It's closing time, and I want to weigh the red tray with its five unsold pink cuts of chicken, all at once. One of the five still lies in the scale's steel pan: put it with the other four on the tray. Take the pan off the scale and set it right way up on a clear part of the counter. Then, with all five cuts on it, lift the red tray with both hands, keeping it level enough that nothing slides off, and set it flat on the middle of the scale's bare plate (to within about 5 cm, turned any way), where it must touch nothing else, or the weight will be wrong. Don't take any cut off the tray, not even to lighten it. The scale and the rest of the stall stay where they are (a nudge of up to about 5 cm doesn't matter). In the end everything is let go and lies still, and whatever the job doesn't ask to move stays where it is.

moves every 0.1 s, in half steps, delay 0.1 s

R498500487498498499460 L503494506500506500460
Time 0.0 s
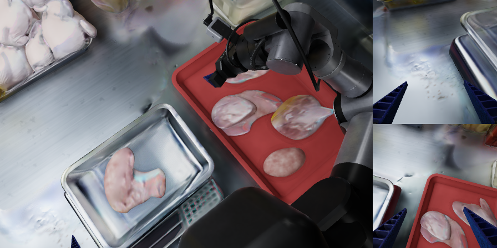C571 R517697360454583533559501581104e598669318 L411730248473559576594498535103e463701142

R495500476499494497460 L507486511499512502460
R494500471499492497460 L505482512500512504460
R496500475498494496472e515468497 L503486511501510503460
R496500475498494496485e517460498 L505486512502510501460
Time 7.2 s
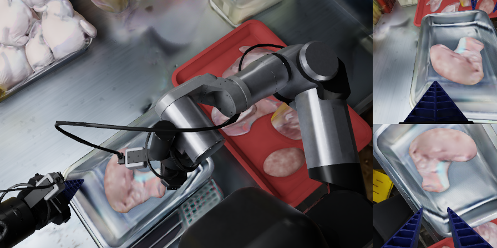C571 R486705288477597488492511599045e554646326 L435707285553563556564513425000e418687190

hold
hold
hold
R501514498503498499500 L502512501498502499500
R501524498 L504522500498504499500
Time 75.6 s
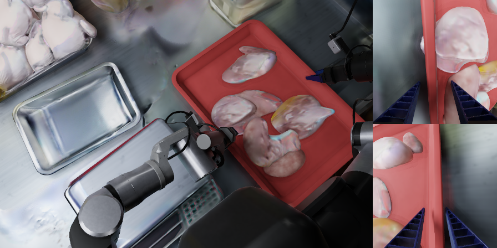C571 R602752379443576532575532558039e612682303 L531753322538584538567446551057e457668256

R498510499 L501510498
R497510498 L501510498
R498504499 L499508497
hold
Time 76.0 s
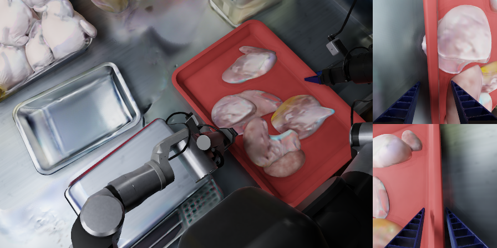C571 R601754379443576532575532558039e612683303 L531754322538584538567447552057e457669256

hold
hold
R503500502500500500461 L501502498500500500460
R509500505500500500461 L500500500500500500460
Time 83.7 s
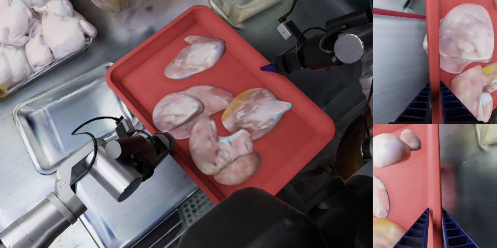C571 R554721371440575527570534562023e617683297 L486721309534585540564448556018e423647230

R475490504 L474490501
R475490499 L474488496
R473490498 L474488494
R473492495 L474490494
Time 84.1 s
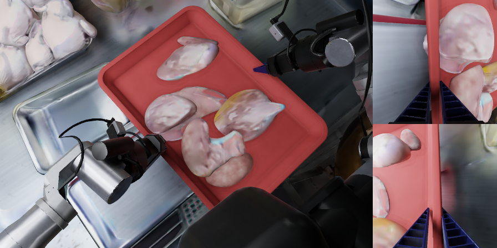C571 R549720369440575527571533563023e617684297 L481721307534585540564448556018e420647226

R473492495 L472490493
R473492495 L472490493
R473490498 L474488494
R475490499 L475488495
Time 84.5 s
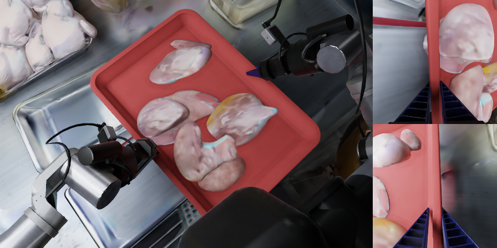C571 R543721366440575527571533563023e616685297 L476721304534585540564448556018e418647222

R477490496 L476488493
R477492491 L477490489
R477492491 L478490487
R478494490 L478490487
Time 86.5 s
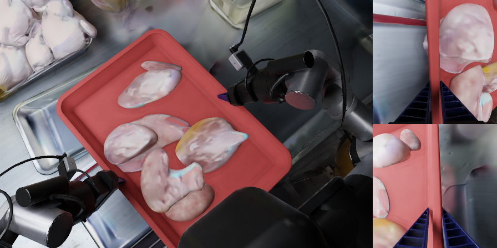C571 R521720347440575527570533563023e612689298 L454721285534585541564447556018e411645196

R478494490 L475490488
R478492490 L475490488
R477494489 L475490488
R478494490 L476490490
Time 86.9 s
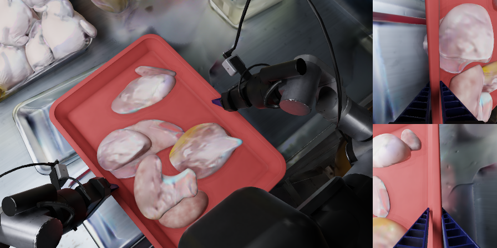C571 R517720343440575526570534563022e611689300 L450721281534584541564447556018e411645192

R480494491 L477490489
R478492490 L477488489
R477492489 L475490488
R477494489 L474490489
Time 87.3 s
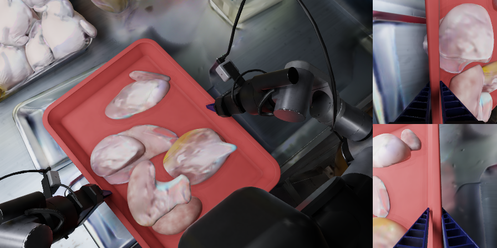C571 R513720339440575526570534563022e609690301 L446721277534584541564447556018e411644187

R477494489 L475490488
R477492489 L475490488
R477492489 L475490488
R477494491 L476490490
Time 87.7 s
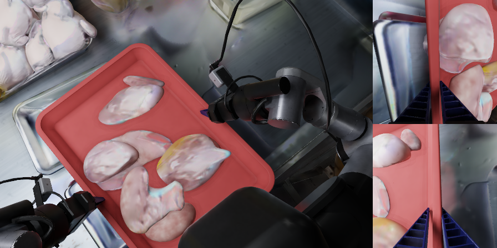C571 R509720335440576526570533563022e606691303 L442721273535584541564447556018e412643183

R477494491 L476490490
R477494489 L474490489
R477494489 L473490487
R477494489 L475490488
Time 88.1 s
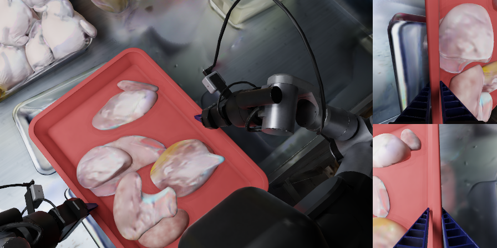C571 R505720332440576526570534563022e602692304 L438721269535584541564447556018e413642179

R477494489 L475490488
R477494489 L472492488
R477494489 L474492489
R479494492 L477490491
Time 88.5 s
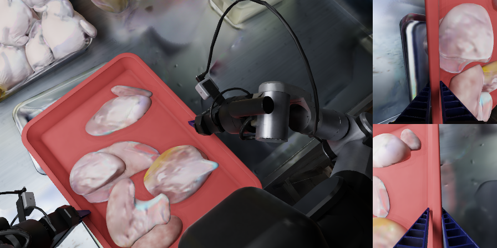C571 R500721328440576526570533563022e598694306 L433721265535584541564447556018e414641176

R482498494 L481494493
R484502495 L482500494
R487504495 L484502495
R489502496 L486500496
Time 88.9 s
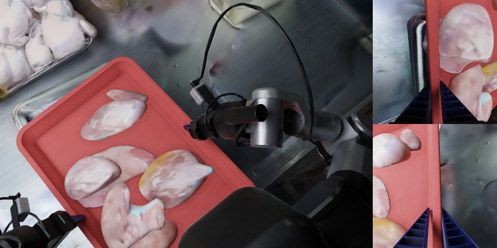C571 R498722325440575526570533563022e596695306 L431723262534584541564447556018e414641174

R489502498 L486500496
R489502498 L487500499
R491502499 L487500499
R492498502 L488496500
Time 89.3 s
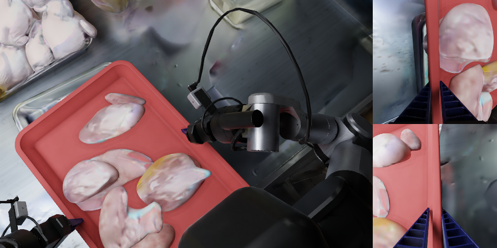C571 R496724323440575526570533563022e594697306 L429724261535584541564447556017e414641174

R494500503 L492498502
R494502506 L493500505
R496504507 L494502506
R498504508 L493502508
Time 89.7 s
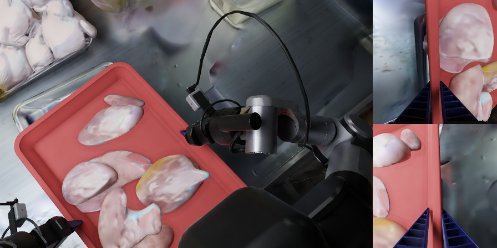C571 R496725323440575527570533564022e594698305 L429725260535584541564447556017e414641173

R499502506 L493500508
R498502508 L494500506
R496504507 L494502506
R498506508 L494502506
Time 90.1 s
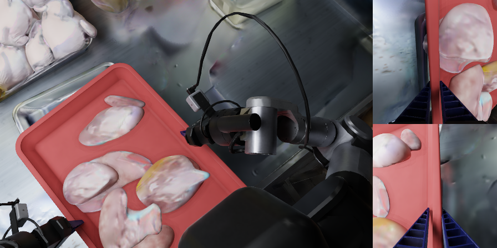C571 R496726323440575527570533564022e595698304 L429727260535584541564447556017e414642174

R499502506 L494500506
R499502506 L494502506
R496504507 L494504506
R497506505 L494506506
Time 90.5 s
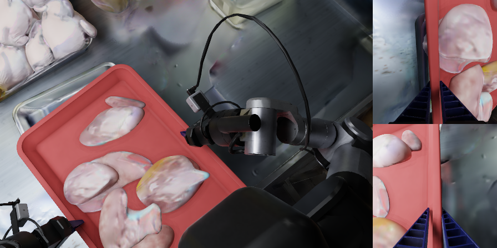C571 R496727323440575527570533564022e595699304 L429727261534584542564446556017e414642174

R498506503 L495506504
R501506503 L496504502
R499506502 L497504501
R500506500 L497504501
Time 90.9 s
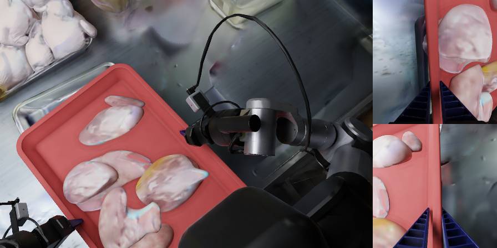C571 R495727324439574528569533564022e595699304 L429727261534584542563446556017e414642174

R502506501 L497504501
R502506501 L497504501
R500506500 L497506501
R500506500 L497506501
R500506500 L497504501
R503506499 L497504501
R503506499 L497506501
R501504498 L497506501
R501504498 L497504501
R501496498 L497496501
R501488498 L497490501
R503484495 L498484496
R502478492502502501490 L494480494
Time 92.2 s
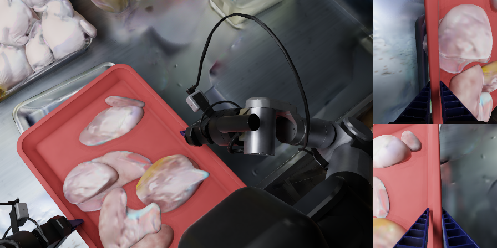C571 R496727323440576526570533563022e594699304 L429727260535584541563447556017e414642174

R501480494503504502490 L492482498502502501490
R498482496505504503490 L489486503
R498486496505502503490 L492488502
R499488497505502503490 L492488502503502502490
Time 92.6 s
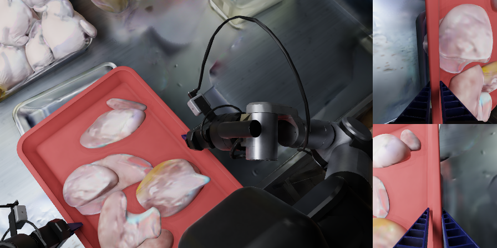C571 R497726320441576528572533562022e594699304 L429726258535584540564447555017e414641173

R499488497 L492490502
R499490497e504488509 L493492500
R497490501e505484512 L494490503
R496492502 L493492505502500501490
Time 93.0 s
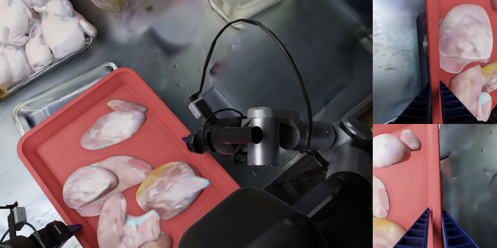C571 R497726318441576528572533561022e595699304 L428726257536584540565447554017e415641172

R497494501503502502490 L493496505
R499496502 L493498505
R499496502 L494498503503502502490
R498496503 L494500506
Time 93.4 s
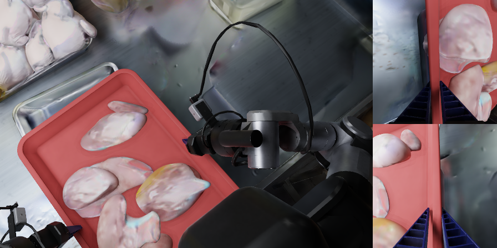C571 R497727317441576529572533561022e595698304 L428727257536584540565447554017e415641172

R497498505 L494502506
R497500505e505494503 L494504506
R498504503e505494503 L495504504
R499504502 L495504504
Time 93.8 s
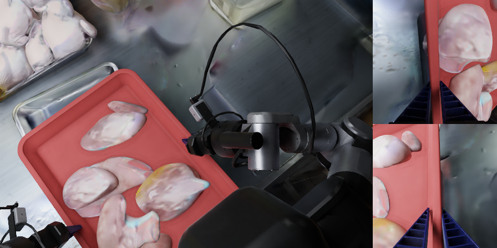C571 R497727318440575530572533561022e596698304 L428727257536584541566446553017e415642172

L496502502
L496502502
L496502502
L496502502
L497502501
L497502501
L496502502
L496502502
L497502501
L497502501
L496502502
L496502502
R502502501501500498516 L497502501500500500518
R502502501501500498516 L497502501500500500518
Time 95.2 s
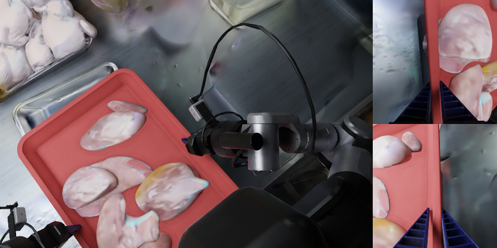C571 R497727318440574530572533561024e596698304 L428727257536584541566446553019e414642172

R503502499500500500513 L497502501499500502514
hold
hold
hold
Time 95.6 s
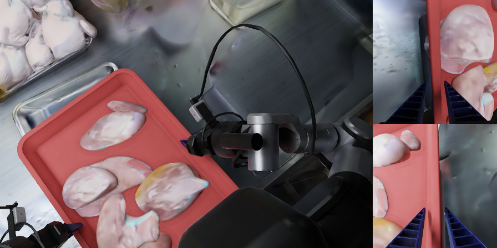C571 R497728318441575530572533561036e596698304 L427728257535584540566447553033e414642172

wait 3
R501488503 L496490495
R503478506 L491480492
R504472509 L486474492
R506472510 L483474493
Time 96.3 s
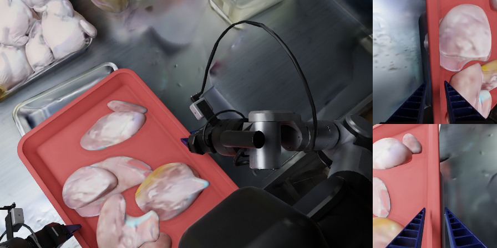C571 R498724319441575530572533561036e596696305 L426725256536584540566447553033e415641171

R503482506 L489484496
R502484508 L490484497
R506480510 L491478495
R507476516e505472519 L489474496
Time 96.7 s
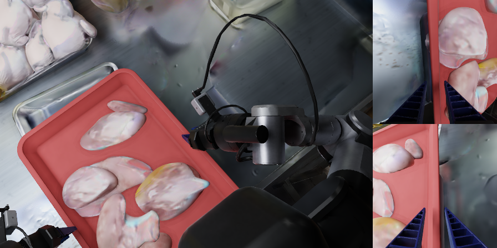C571 R498720321440574530572533561036e596693308 L425721255536584540566447553033e416639170

R507476516e508470518 L489476496
R507474516 L487476495
R507474516 L487474495
R506482513 L490480497
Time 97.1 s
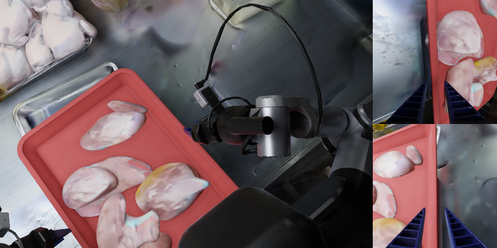C571 R500715323440574530572533561036e598689310 L423717253536584540566447553033e417638169

R503492506 L494490499
L497496501
L497496501
L497498501
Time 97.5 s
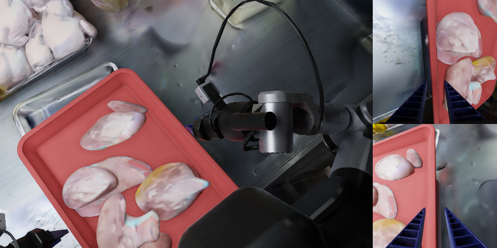C571 R500713324440574530572533561036e598688311 L423716253536584540566447553033e417637168

hold
hold
hold
hold
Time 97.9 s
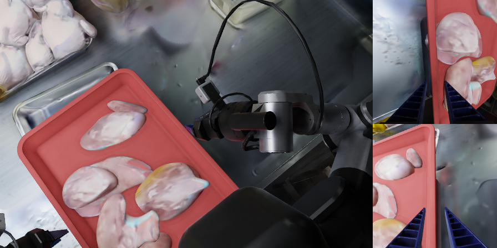C571 R500713324440574530572533561036e598688311 L422715253535584540566447553033e417637168

hold
hold
hold
hold
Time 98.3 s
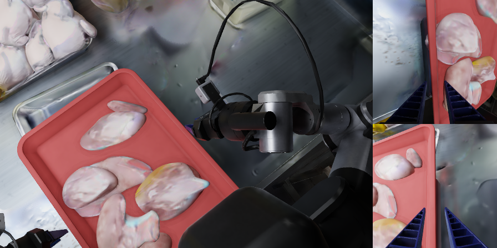C571 R500714324440574530572533561036e598688311 L422715253535584540566447553033e417637168

hold
hold
hold
hold
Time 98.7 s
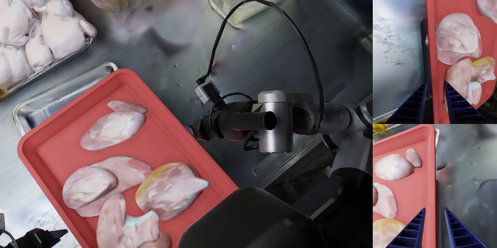C571 R500713324440574530572533561036e598688311 L422715253535584540566447553033e417637168

done
